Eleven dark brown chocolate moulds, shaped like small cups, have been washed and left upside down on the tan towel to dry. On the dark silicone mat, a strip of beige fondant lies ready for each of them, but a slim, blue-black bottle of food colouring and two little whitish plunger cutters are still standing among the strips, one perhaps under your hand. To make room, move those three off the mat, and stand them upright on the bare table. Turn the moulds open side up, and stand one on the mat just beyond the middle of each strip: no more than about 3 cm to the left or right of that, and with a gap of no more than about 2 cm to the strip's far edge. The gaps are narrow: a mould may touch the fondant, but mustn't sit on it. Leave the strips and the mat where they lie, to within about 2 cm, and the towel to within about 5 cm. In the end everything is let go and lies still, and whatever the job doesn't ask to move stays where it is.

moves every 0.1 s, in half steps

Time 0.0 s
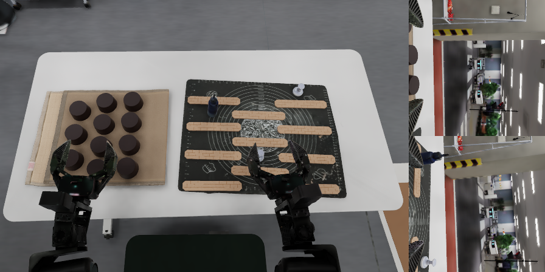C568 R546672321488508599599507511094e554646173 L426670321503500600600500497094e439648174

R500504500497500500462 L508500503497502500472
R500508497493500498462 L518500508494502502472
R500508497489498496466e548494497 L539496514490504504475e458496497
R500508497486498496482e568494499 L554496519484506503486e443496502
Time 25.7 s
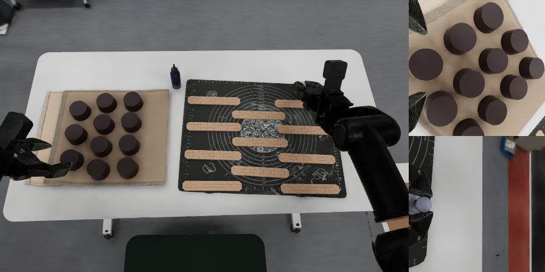C568 R584699379497562579600500503021e593632247 L401694312531586540579500438079e366589219

R501468502 L502512506
R501474502 L500512503
R503476500 L500514503
R504476502 L500514500
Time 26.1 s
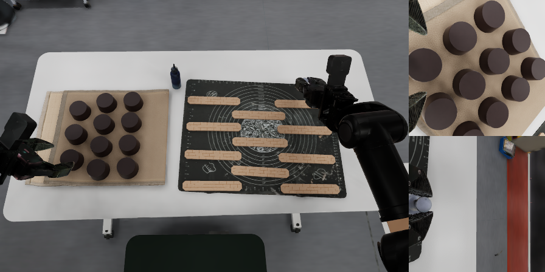C568 R584693379497562579600500503021e595631247 L401696313531587540579500438079e366590220

R503478500 L500512500
R501480502 L498510501
R503482500 L500510503
R503482500 L500510500
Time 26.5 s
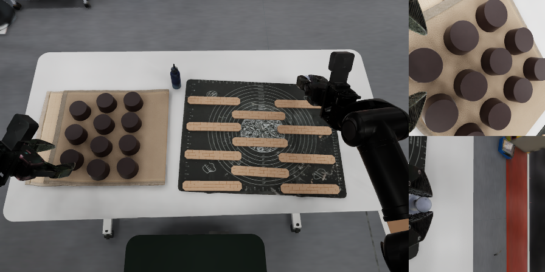C568 R584690379497562579600500503021e596630246 L401699313531587540579500439079e367591221

R503484500 L500508500
R501490502 L500504500
R501496502
hold
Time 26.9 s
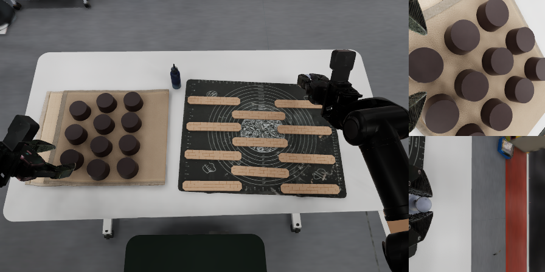C568 R584689379497561579600500503021e597630246 L401699313530587540579500439079e367592221

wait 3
R511498501 L501510502
R521498500500502500490 L504518502
R541498498500506500490 L503528500
R551500498500506500490 L500532500
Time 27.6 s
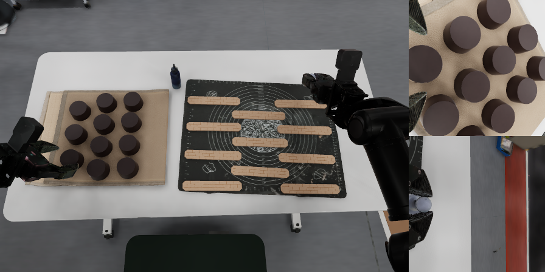C568 R588688379498561579600500502021e597629246 L402702314531586540579500438079e367594222

R561502497499506498490 L497526500500498500468
R561504497499506498490 L496518498500498500468
R568500499500508500490 L497506500500498500473
R575500498500508500490 L499502498500500500488
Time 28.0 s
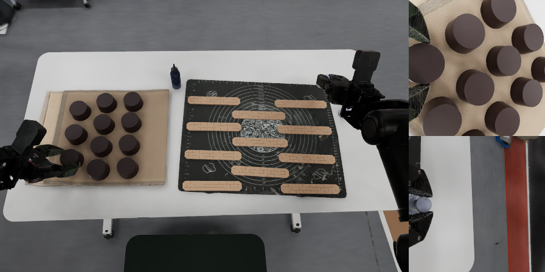C568 R602688378502562579600501497021e600627246 L402706314530586540579501439058e368595223

R558500497 L499500498499500498490
R558500497502506499490 L499476498499500498490
R565502499500508500490 L499450498498500501490
R561502497499506498490 L501448507
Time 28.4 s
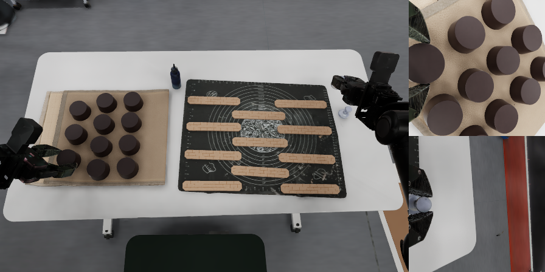C568 R614689378506562578600501493021e602625246 L401701313530587539579500439058e367593222

R544512499502506499490 L508448512503500497490
R537528500500506500490 L511448506503500495490
R520550496 L515454511503498492490
R507554499499502498490 L521470511504498489490
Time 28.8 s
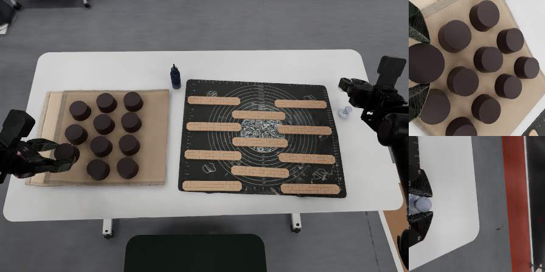C568 R620694378508561579599500489021e600626248 L404693314533585541580497440058e366590220

R499554498 L519482510504498489490
R497548497 L519488510502498487490
R499530498 L519492507502498487490
R499522498 L518494508502498487490
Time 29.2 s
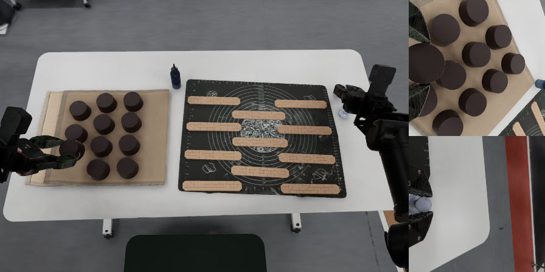C568 R620702378509562578599500489021e596627250 L408691316540581543580492440058e366590220

R498510501500500500536 L519496507501498489490
R497506500500500500536 L518496508501498489490
R497502500500500500529 L521494508502498487490
R499502498500500500512 L518494505504498489490
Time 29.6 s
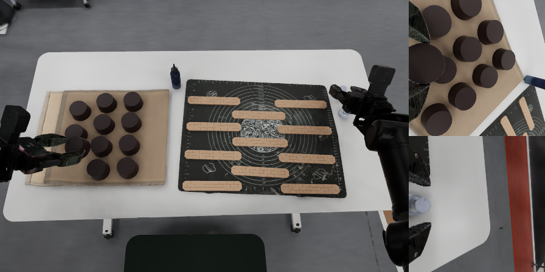C568 R620703378509561578599500489053e596627251 L412690318545577544580487441058e366591220

R497494500 L520496504502498487490
R497486500 L521496506501498489490
R496472498500500500529 L519496507501498489490
R490466495498500501529 L521494508502498487490
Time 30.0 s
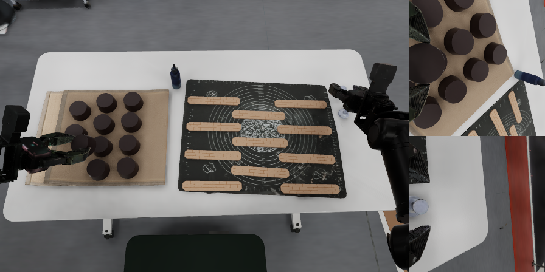C568 R620700378509562578599500488061e597627249 L417688319551572546579481442058e367592221

R462466490496498511522 L521494508504498486490
R441470488493498519509 L526494509502498485490
R458482492495498512500e499506493 L515496505501498489490
R457486493495498512500e493510495 L515496505502498490490
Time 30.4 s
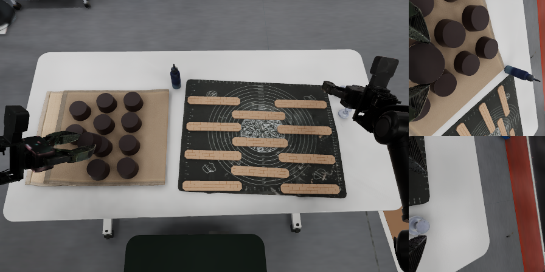C568 R611694375502566575599509489084e600627247 L421687321557566549578475443058e367593222

R436494484492498521500 L519494510502498487490
R441490490495498518500 L521496506501500489490
R445492489493498517500 L517496507501498489490
R433494484490498519500 L521494508504498486490
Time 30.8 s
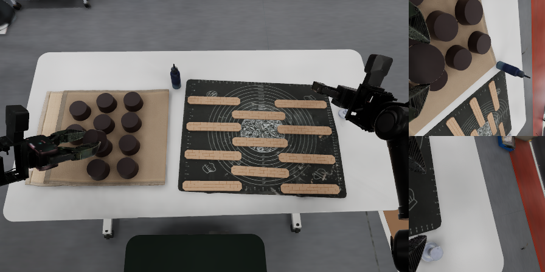C568 R600694373494569572597520489084e599628246 L425686322562561550576470443058e367595222

R443490489493498517500 L519496507504498489490
R444488491495498518500 L518498505501498489490
R437490486492500521500 L521494508501498486490
R443492489493500517500 L517496507501498489490
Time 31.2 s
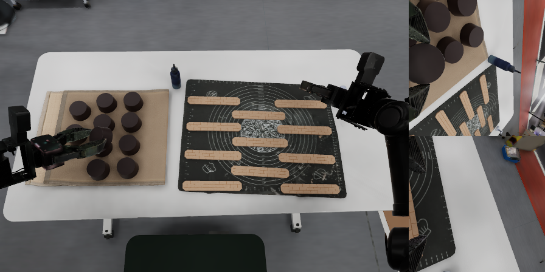C568 R586692370482572567593534488084e596630247 L430685324567554552574463443058e368598224

R443490489493498517500 L517496507502498490490
R434492486492498521500 L522492510504498486490
R444490491495498518500 L521494506502498487490
R445490489493498517500 L518498505501498489490
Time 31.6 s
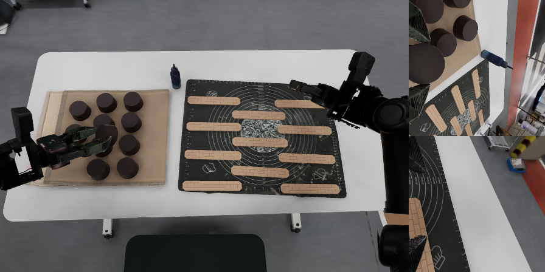C568 R575690367472573562589545487084e593631248 L434683325570547554571458443058e369600225

R436490487492498521500 L521494508502498487490
R441490490493498519500 L517496507502498490490
R453494488492500515500 L515496505502498490490
R450492488493500517500 L517494507502498487490e507522499
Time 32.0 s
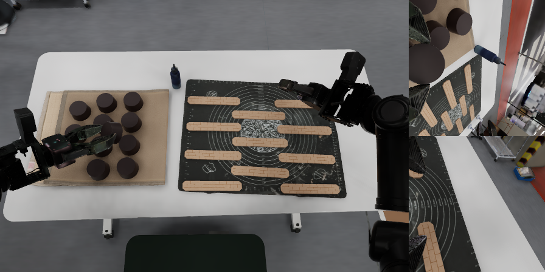C568 R565689364464573558583553485084e590632250 L437682327572541555569455444058e370602226

R440492489493498519500 L519496507502498487490e507524499
R443494486492500518500 L516494510502498487490
R441492488492500518500 L518490511502498487490
R440494486492498518500 L518490511504498489490
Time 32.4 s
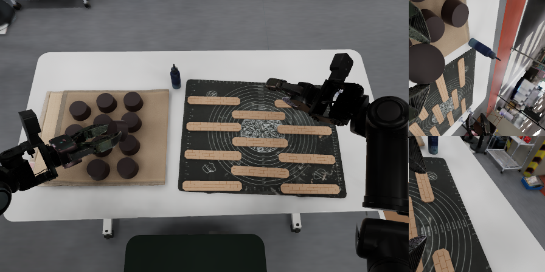C568 R551687362453570554575564482084e585635251 L442681328575533557565449444058e372607226

R443496486490498519500 L519490510504498489490
R441492488492498521500 L519492510502498487490
R443492486492500518500 L519492510502498487490
R443492486492500518500 L518492511502498487490
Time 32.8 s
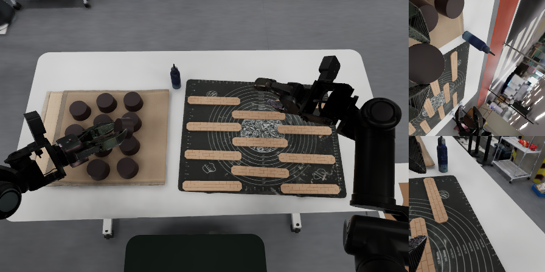C568 R539685359443566549566572479084e580636252 L446680330577526558561444443058e373610227

R440494486493498519500 L518492511502498487490
R441496485492498518500 L518492511504498489490
R440494483490498519500 L518492511504498489490
R441494485490498519500e490504498 L518490511502498487490
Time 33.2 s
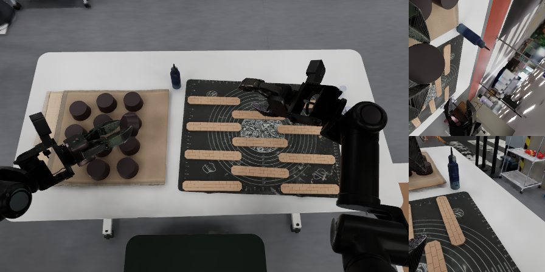C568 R529684356435561545557578476084e576638253 L450679331578519559557441443058e375614229

R443494486492498518500e495504497 L518490511502498487490
R444500482492498515500 L518490511504498489490
R442500482490498516500 L518492511504498489490
R440498483490498519500 L516492510502496487490
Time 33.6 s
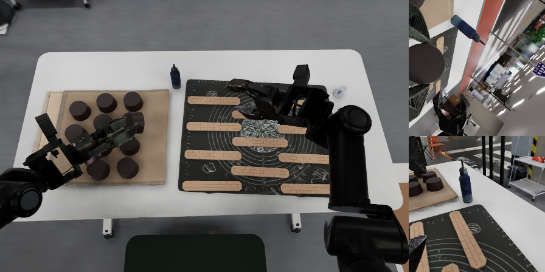C568 R517682354427555541547583472084e573639253 L454678333579512560553438442058e378618230

R443494486490500519500 L516492510502496487490
R441492488492500518500 L518492508502498487490
R441494485492498518500e495504497 L518490511502498487490
R443496484490498519500e500502497 L516492512504498489490
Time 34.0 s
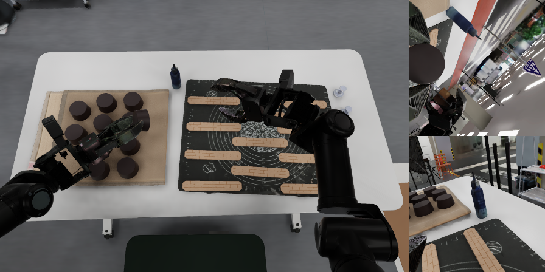C568 R503679351419545537534588466084e568640253 L458676334579503562548433443058e381622231

R445504479489498515500 L518492511505498488490
R439498482490498516500 L518492511502498487490
R437492483492498518500 L516490510502498487490
R441488485492498518500e490502501 L515484511504498489490e517522498
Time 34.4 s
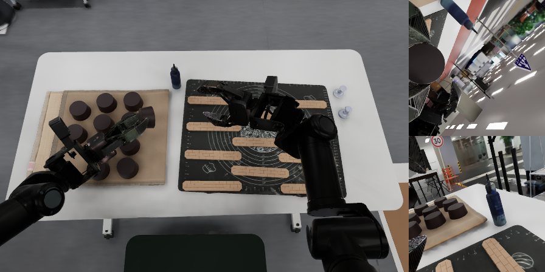C568 R492678348414537534523589461084e565641253 L462675336578495562542431442058e385626232

R441480485490498519500e493502498 L518478511504496489490
R443482481490496516500 L515468511502496487490
R464488489495498510500 L509476508502498490490
R464480489495500510500 L511472506503500492490
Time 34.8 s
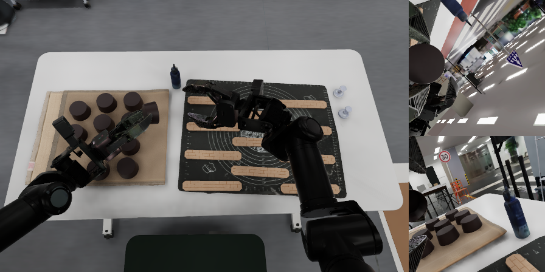C568 R482674346410530531515589457084e562642253 L465671337577489563539429441058e387629232

R455468489493500514500e498504494 L515464508502498490490
R447462485493498519500e500500500 L515456508502498487490
R460474485492496515500 L514458507504498486490
R474482491494498511500 L508470506505498490490
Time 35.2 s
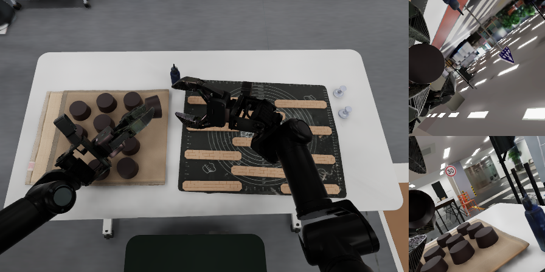C568 R474667343407521529504588452084e562642252 L468664339575482564534427441058e387629232

R482488495497498508500 L505480503502500493490
R493496498e514494507 L501488502
Re515494505 L501492502
R500504497 L498494501
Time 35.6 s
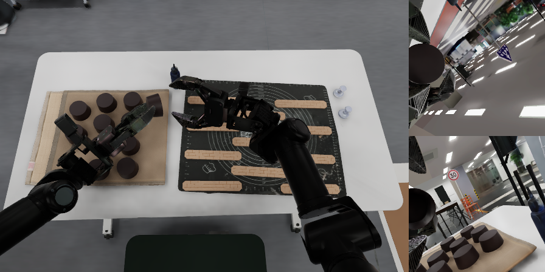C568 R473666343406518529502587451084e562642253 L469663339574481564533426441058e388630232

L498494501
L498494501
L498494501
hold
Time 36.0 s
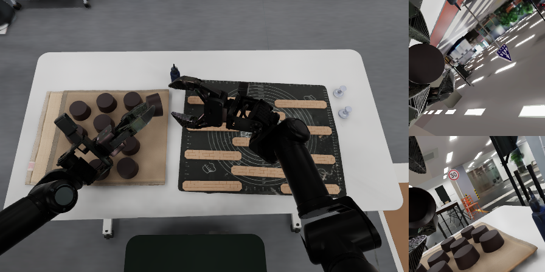C568 R473666343406518528502587451084e562642253 L469662339574481564532426440058e388630232

hold
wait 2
R493504498 L508502503
R485508495 L515502505
R476506491 L521504508
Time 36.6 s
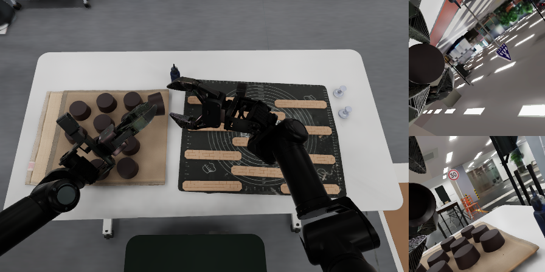C568 R471666343406518529502587451084e562642253 L470662339574480564532426440058e388630232

R472502490e510502496 L524508509
R481498493500500500468e518496500 L518506505
R491502492502498499468 L510504505
R497498497500500500474 L503504503
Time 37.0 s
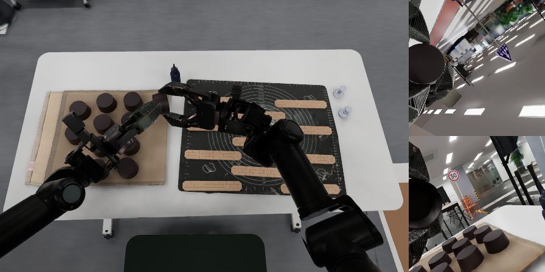C568 R468666342406518529502587451063e563642252 L473663340574480564532426440058e390632234

R499500498500500500489
R499502498500500500491 L503502500501500502522
R499502498500498500491 L502502499501500502522
R503502500500500500492e518490508 L496500498500500500519
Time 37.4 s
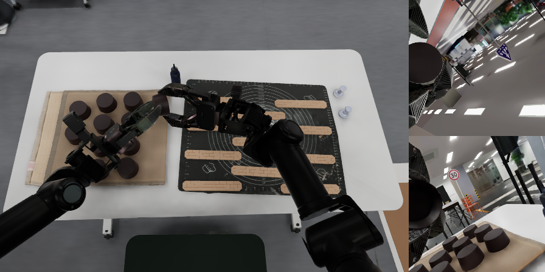C568 R468667341406518528502587451062e563642252 L473663340574480564532427440071e390632234

R510500505e524488509 L489500496500500500509
R528508507502498496490 L471500491500500503500
R539508517 L456500486
R546512531508498488490 L444506488498502513500
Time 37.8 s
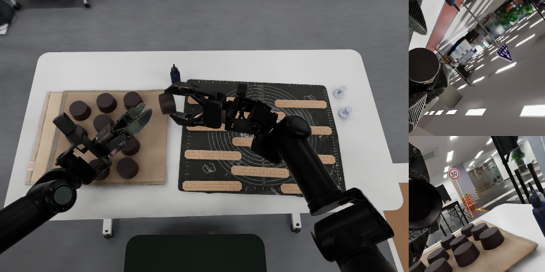C568 R473668343406520528505588452062e568638256 L467663338575482564534427440080e386628232

R542518532514496477490 L445514489494502521500
R537516536520494472490 L442516495495504528500
R537520536522492467490 L448520495495506531500
R536520538522492467490 L445522498494504532500
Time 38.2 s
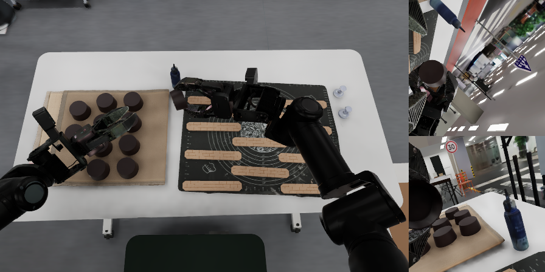C568 R479673349410534527523590463062e570632262 L456667337578498562544432442080e380620230

R533518540522492467490 L446522496494504532500
R531522539522492467490 L448522495494504532500
R533520538522492467490 L448522498495504531500
R534522536522492467490 L448522498495506531500e485472492
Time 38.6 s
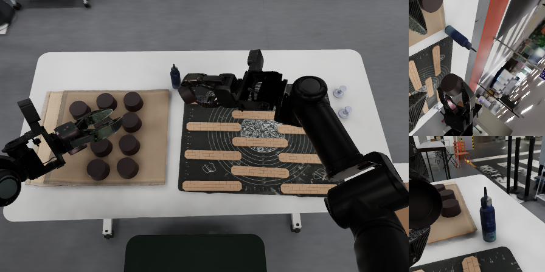C568 R486678356418550528546587479062e570625269 L446672337578519560557441443080e374612229

R533520538522492467490 L445524498494504532500
R533520540522492465490 L439520503494502532500
R533520540523492466490 L443520499494504532500
R530518537522492467490 L446518502495504531500
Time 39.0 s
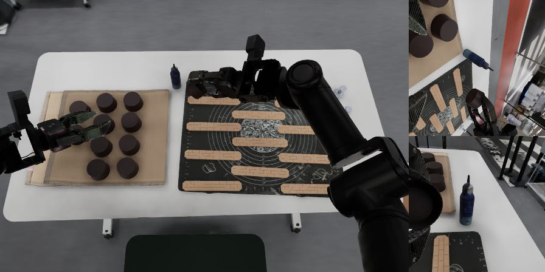C568 R493683364432565534569573498062e569618273 L433678336572542555569454444080e372606228

R530520535522492467490 L446522499495504531500
R526516536522492467490 L445522498495504531500
R525518534522492467490 L443522499494504532500
R526518536522490467490 L443522499494506532500
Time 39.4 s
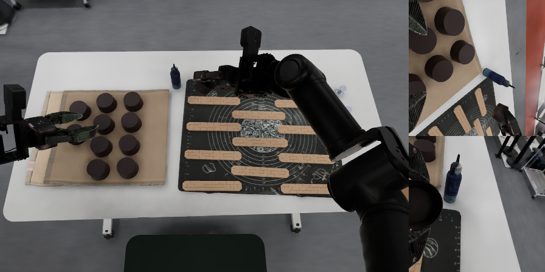C568 R500688372447574541584553512062e568615276 L422684335562560550576468443080e371602229

R526520536520490469490 L446520499495506531500
R527520537522492467490 L443522499495504531500
R529522533522492467490 L443522499494502532500
R525526529521490466490 L448522501494504532500
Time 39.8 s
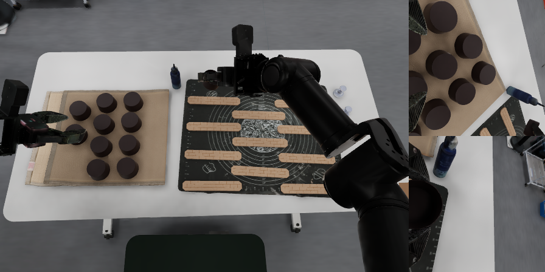C568 R506693379463578550593529524062e565614277 L410689334548575545580484442080e371600231

R519528528519490467490 L457518500495506531500
R512518516513494481490 L479510500498504515500
R511518509513496481490 L484512500498502515500
R513524512517494474490 L477520499494504524500
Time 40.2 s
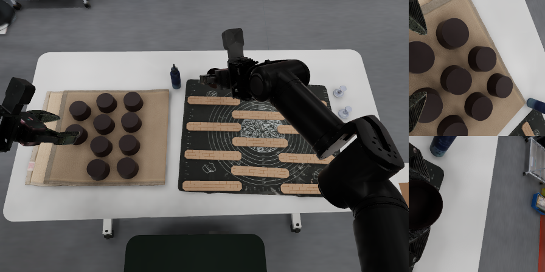C568 R509696383473577557595512529062e562614277 L404692334538582542580494441080e371599233

R500520503510494484490 L489510499496504517500
R496516498503496492490 L497506503499502508500
R505516503506498492490 L490516498500500506500
R504514502503500495490 L496512498
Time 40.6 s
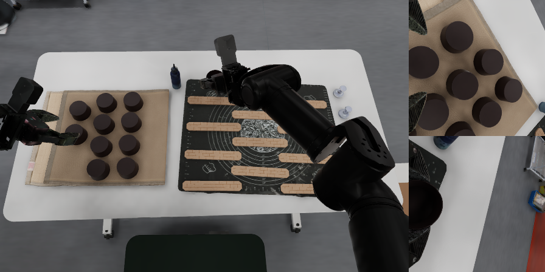C568 R510701383478576561594500533062e560616277 L402694334531586540580499440080e372600234

R502514499 L494514500
R500512503 L497516500
R503514503 L497520497
R503514500 L497520497
